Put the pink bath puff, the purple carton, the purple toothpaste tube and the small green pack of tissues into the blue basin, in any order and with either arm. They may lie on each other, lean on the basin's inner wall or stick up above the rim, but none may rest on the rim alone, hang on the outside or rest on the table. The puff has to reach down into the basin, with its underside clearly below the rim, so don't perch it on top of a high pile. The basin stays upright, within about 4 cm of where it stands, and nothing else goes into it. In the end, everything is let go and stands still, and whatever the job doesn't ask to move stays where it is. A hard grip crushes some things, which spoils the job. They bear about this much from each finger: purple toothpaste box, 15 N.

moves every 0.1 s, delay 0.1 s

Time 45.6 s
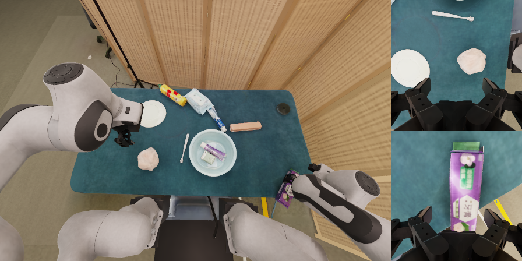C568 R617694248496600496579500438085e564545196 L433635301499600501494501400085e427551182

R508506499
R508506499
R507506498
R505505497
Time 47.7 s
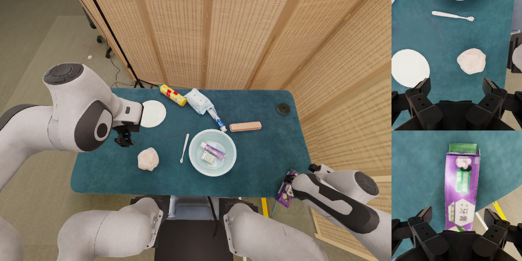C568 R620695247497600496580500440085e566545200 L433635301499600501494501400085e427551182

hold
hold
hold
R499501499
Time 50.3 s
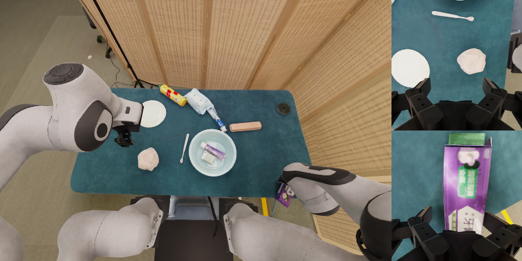C568 R619706247497600497579501439085e571546223 L433635301499600501494501400085e427551182

R502500498
hold
R498498501
R498498501
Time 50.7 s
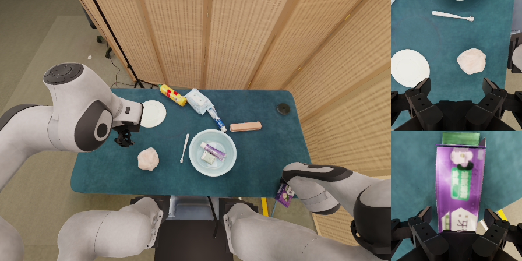C568 R620706246498600494580498439084e572547226 L433635301499600501494501400085e427551182

R498498501
R497498502
R497498502
R497498502
R497498502
R497498502
R497498502
R496499501
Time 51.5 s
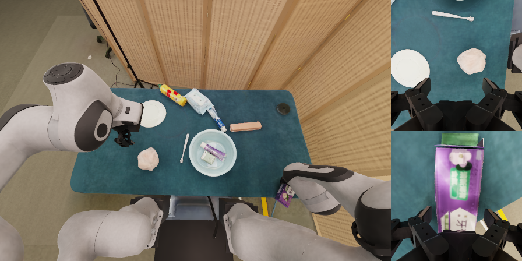C568 R621706247498600495579499439084e572546225 L433635301499600501494501400085e427551182

R496500500
R496501499
R498501498
hold
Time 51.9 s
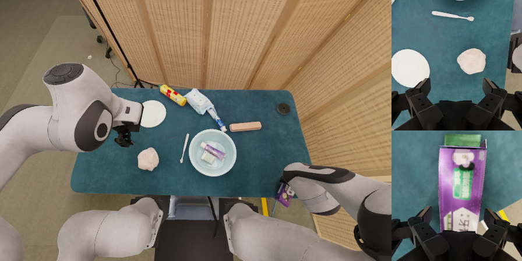C568 R620706247497600496579500439084e571546224 L433635301499600501494501400085e427551182

hold
hold
hold
hold
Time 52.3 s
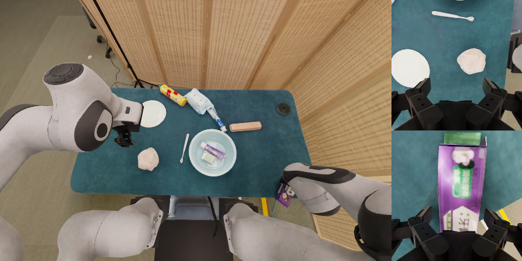C568 R619706247497600496579500439084e572546224 L433635301499600501494501400085e427551182

hold
hold
R500500501499500500465
R500500501499500500465
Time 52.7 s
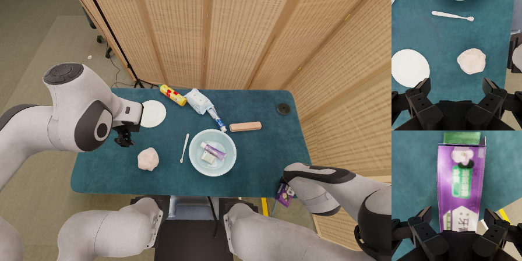C568 R620706246497600496579500439083e572546224 L433635301499600501494501400085e427551182

R500500501499500500468
R500500501499500500483
hold
hold
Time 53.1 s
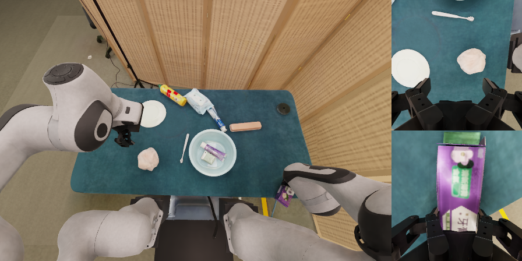C568 R619706246497600496579500439050e572546224 L433635301499600501494501400085e427551182

hold
hold
hold
hold
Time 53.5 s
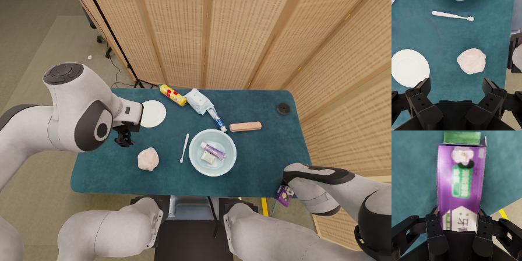C568 R619706247497600496579500439050e572546224 L433635301499600501494501400085e427551182

hold
R502490500
R502481500
R501469501e491495420
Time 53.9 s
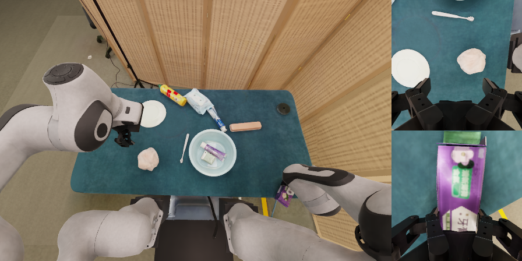C568 R619706246497600493580498440050e571546221 L433635301499600501494501400085e427551182

R500459503504502501500e481497403
R499451506507502501500
R498448508508501501500
R493449511507501500500
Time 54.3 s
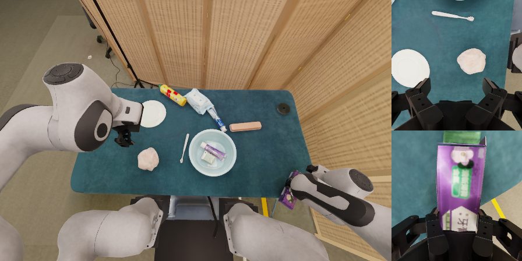C568 R620697245497599491579497439050e568545203 L433635301499600501494501400085e427551182

R489451512505500500500
R486458512504500499500
R484465512503499499500
R487477508
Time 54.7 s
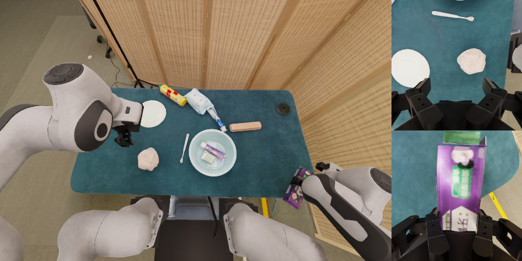C568 R619683247496600494579499438050e559548182 L433635301499600501494501400085e427551182

R489488505
R491497503
R492501501
R492503501
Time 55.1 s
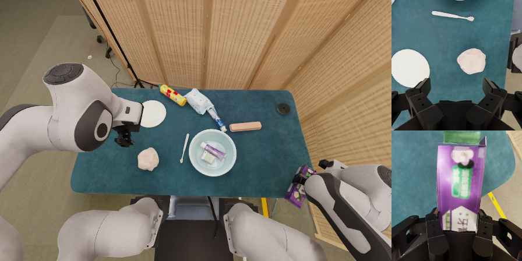C568 R618678249497600495579499439050e555551176 L433635301499600501494501400085e427551182

R493502501
R495501502
R498500503
R499499504
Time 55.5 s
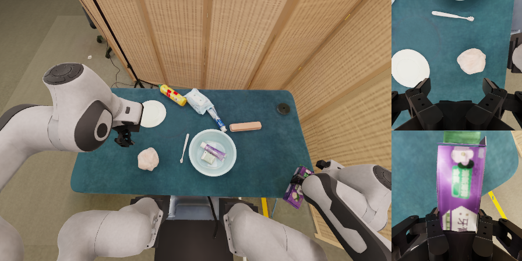C568 R616679248497600494579499439050e554551176 L433635301499600501494501400085e427551182

R500499503
R500499502
hold
hold
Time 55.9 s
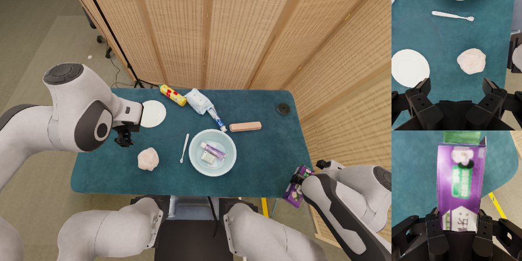C568 R616679249498600495579499439050e554551176 L433635301499600501494501400085e427551182

hold
hold
R497500505 L498509496499500500460
R494500510 L497518492498500500460
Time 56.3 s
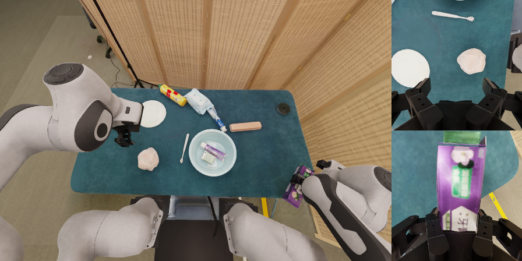C568 R616679249497600496579500439050e554551175 L433635301499600501494501400084e427551182

R487498521502499499500 L495530486496500500460
R480497531502498499500 L493538484495500499471
R474496539502499498500 L491542483496500499486
R470495542502499498500 L490544484496500499500
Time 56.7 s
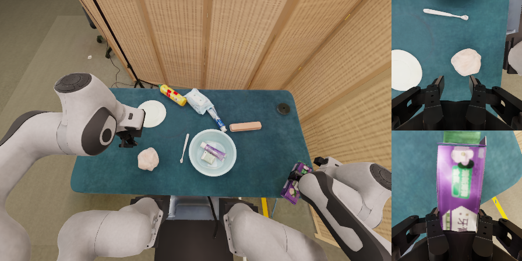C568 R613678254498600498580501440050e554551176 L432642296500600496495496400040e427551182

R469495542502499498500 L489545485496501499500
R468495541503499498500 L488545485495501499500
R468496539503499498500e516499506 L488545486495501500500
R467496538503499498500e516498507 L488545487495501500500
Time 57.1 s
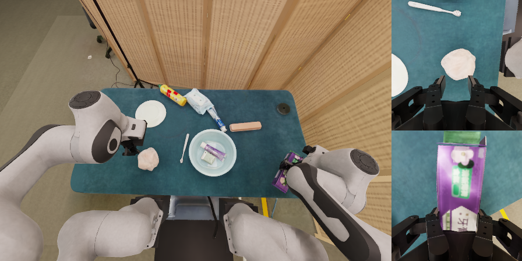C568 R604677266500600502581501441050e557550178 L430655290501600491496491400038e427551184

R465496537503499498500 L489545488496502500500
R463496536503499498500 L489546489496502500500
R462496535502500498500 L489547491497502500500
R462496533502500498500 L489548493497502501500
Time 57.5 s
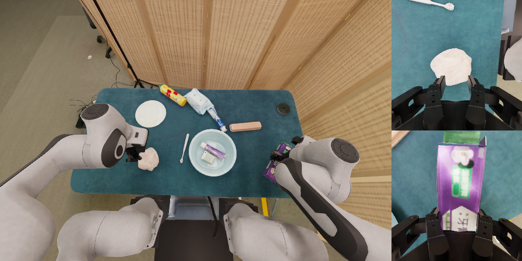C568 R595675277502600506582502442050e560550179 L429667286502599486496486401038e427548189

R461497532502499498500 L490546496498502501500
R461498531502499498500 L492543499498502501500
R460499530501499498500 L493530501
R459500529501499497500 L493518503
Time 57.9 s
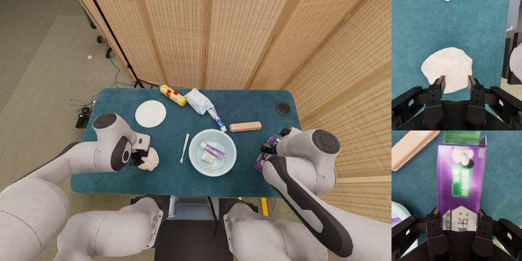C568 R584672286504599511582503443050e561549181 L428679283502599484496484401038e428546198

R458502528501499497500 L493509504
R458502528501499497500 L493503505
R457503527500499497500 L493500506
R456503526500499497500 L493500506
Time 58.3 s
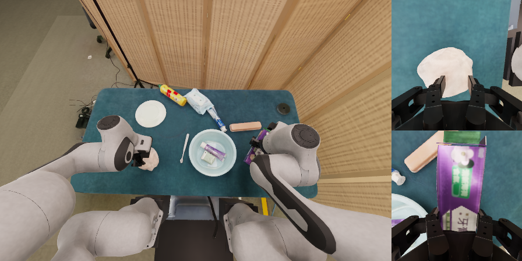C568 R571670293506599515583503445050e562548183 L428683283501599483496483402038e428544203

R455502526500499497500e501490537 L494500505
R454501527500499497500e500490538 L496501504
R453500526501499497500 L498501502
R453500525501499496500
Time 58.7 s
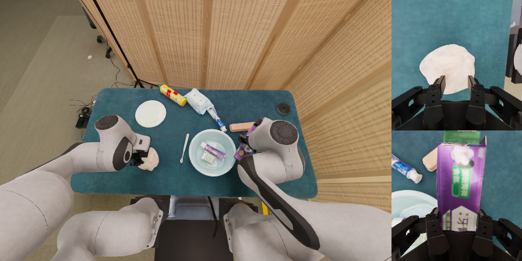C568 R559669298508598518584504446050e562547187 L426682284501599484495484401038e427544203

R452501523501499496500
R451502522501499496500
R449502520501499496500
R448502519500499496500
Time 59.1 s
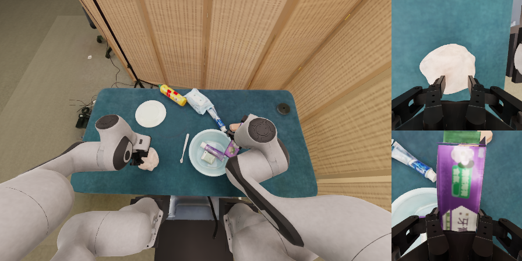C568 R546667302510597522584503447050e561546191 L426683284501599484495484401038e427544204

R447502517500499496500
R446502516500498497500
R446506513500499497500
R447509512500499496500
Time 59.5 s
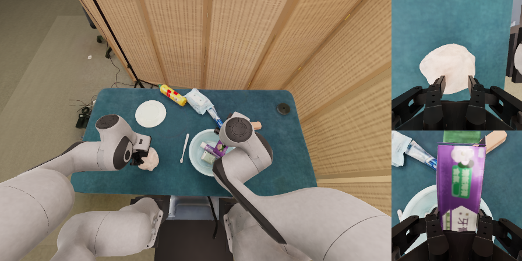C568 R532666305512596525585503448050e557544196 L426683284501599484495484401038e427544204

R450517510500499496500
R453524509500499496500
R461533509500499497500
R468538509
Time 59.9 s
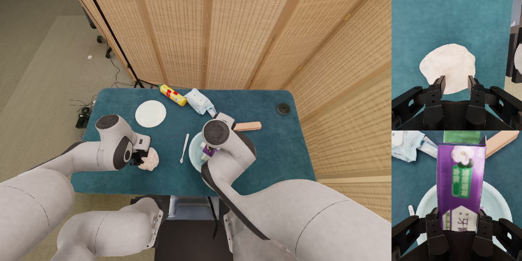C568 R520668306514595527586502448050e554544202 L426683284501599484495484401038e427544204

R477533509
R484533509
R489530510
R490528510
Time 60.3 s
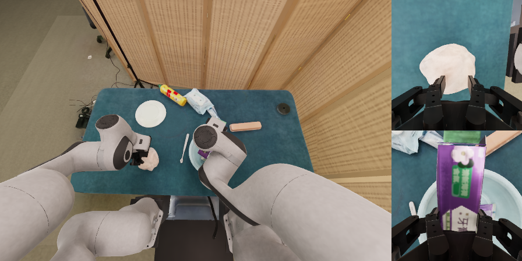C568 R515676306515595527586501448050e550543211 L426683284501599484495484401038e427544204

R491524509
R490522509
R490519509
R490519508
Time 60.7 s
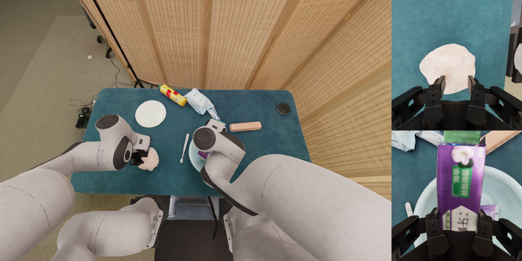C568 R515681306515595527586501448050e548543216 L426683284501599484495484401038e427544204

R490519508
R491519507
R491520507
R491517507
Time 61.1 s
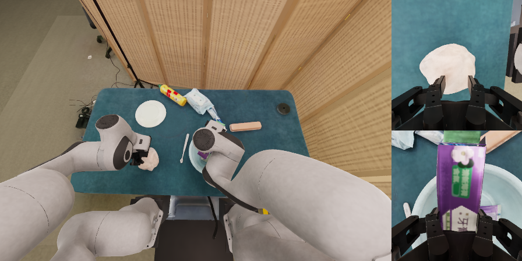C568 R515683306516595527586501448050e547544219 L426683284501599484495484401038e427544204

R491514508
R491511508
R491510508
R491509507
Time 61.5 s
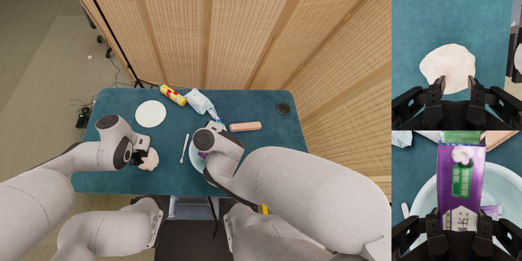C568 R515685306515595527585501448050e547544222 L426683284501599484495484401038e427544204

R491509507
R492510506
R494509504
R497507502
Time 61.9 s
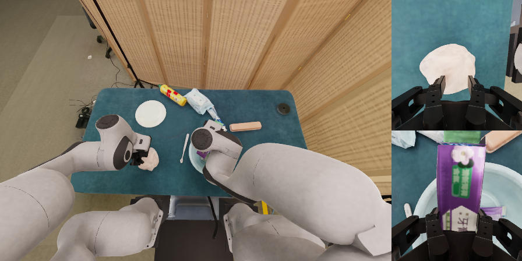C568 R513686308516595528586501449050e546544224 L426683284501599484494484401038e427544204

R499504500
hold
R502497499
R502496499
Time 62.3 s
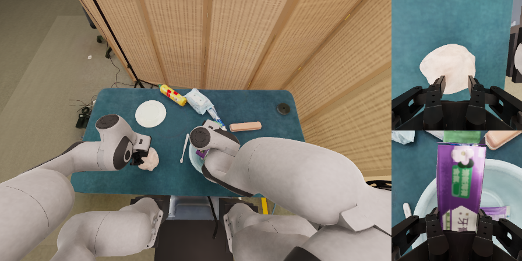C568 R512688308515595526586500449050e546545228 L426683284501599484494484401038e427544204

R502496499
R502496499
R502496498
R502496498
R502496498
R502496498
R502497497
R502499497
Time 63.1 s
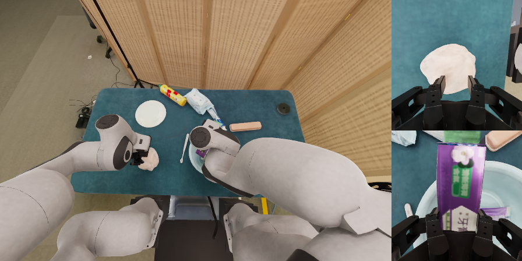C568 R512687309515595527586501449050e546545227 L426683284501599484494484401038e427544204

R502500496
R502501497
R501501498
hold
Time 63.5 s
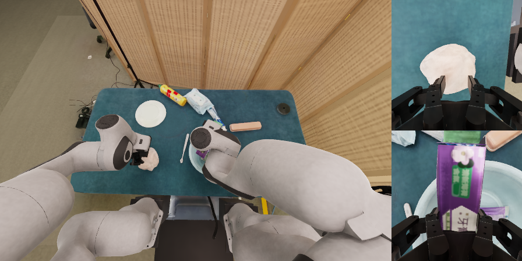C568 R513687308515595527586501449050e546545226 L426683284501599484494484401038e427544204

hold
hold
hold
R500500501500500499535
R500500501500500499535
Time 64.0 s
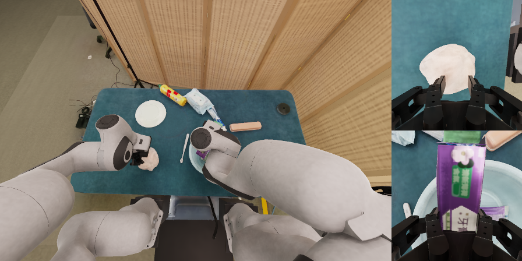C568 R513687308515595527586500449051e546545226 L426683284501599484494484401038e427544204

R500499501500500499533
R500499501500500499520
R500487501500500499507
R500476500
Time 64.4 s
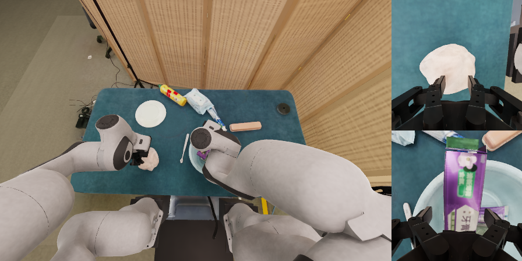C568 R513687308516595527586500449084e546545225 L426683284501599484494484401038e427544204

R502462500
R504453499499498500500
R514452497499498501500
R524456494498498502500
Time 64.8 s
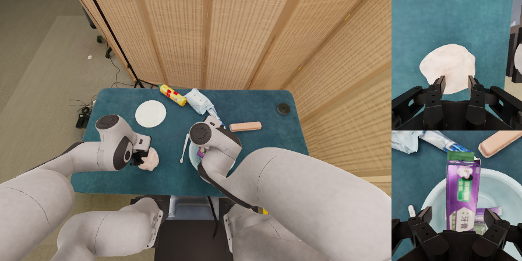C568 R514678309517595526585499448084e548544217 L426683284501599484494484401038e427544204

R536468492496499503500
R543480490495499504500
R546491490494499504500
R546498490494498505500
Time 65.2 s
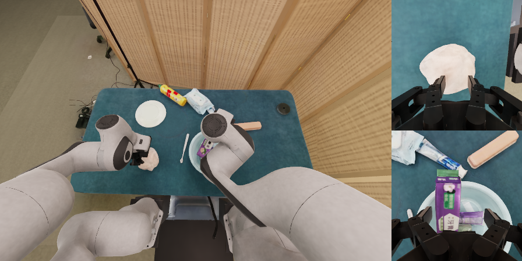C568 R524667309516596525585499448084e553543205 L426683284501599484495484401038e427544204

R545502490493498505500
R545503491493499505500
R546502492494499505500
R546501494494499505500
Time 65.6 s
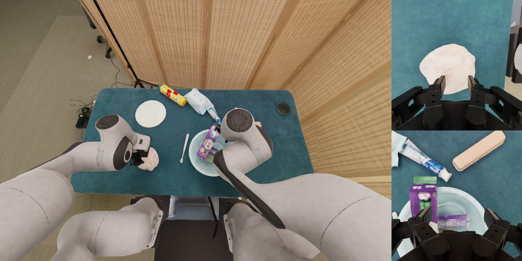C568 R538667307513597519586499448084e558544200 L426683284501599484495484401038e427544204

R547501494494499505500
R547501494494499505500
R547501494495499505500
R546500495495499506500
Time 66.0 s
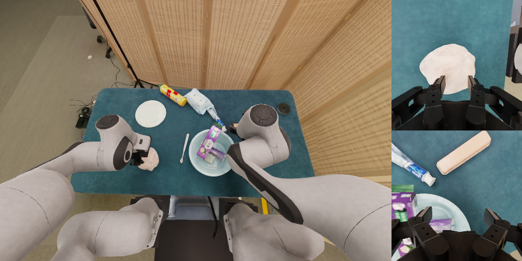C568 R553667306511598514586498448084e561544198 L426683284501599484495484401038e427544204

R546500495495499506500
R546499497495499506500
R547498499495499505500
R548497500495499505500
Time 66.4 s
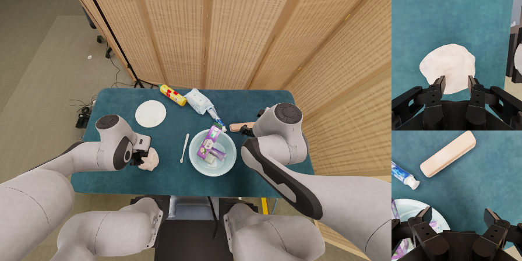C568 R567668304507599510586499448084e564545197 L426683284501599484495484401038e427544204

R548498501494499505500 L502509501
R546499502494499504500 L504516502
R536501504495499503500 L504517503
R532503505496499503500 L503521504
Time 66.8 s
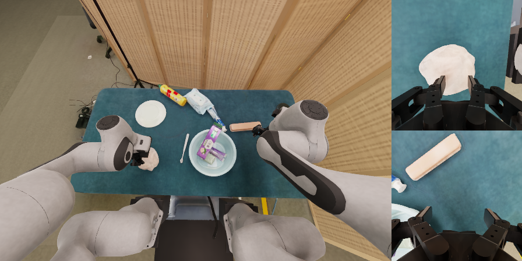C568 R580666302504600506586500449084e565545196 L426684284501599484495484401038e427544205

R528506505496499503500 L502523504
R527507505495499502500 L501523505
R526507505495499502500 L501522504
R522506506496500502500 L501519504
